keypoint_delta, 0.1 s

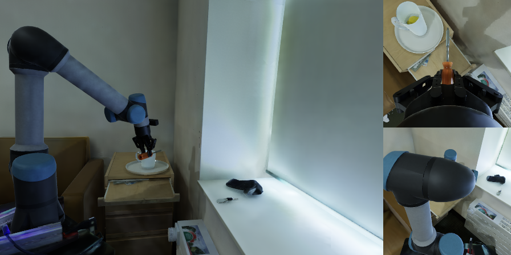R -223 302 1183, 11 97 23, 90 0 -43, 27. Camera 508, 0 14 99, 100 -2 0

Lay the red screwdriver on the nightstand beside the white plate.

R436497595526500490478499514
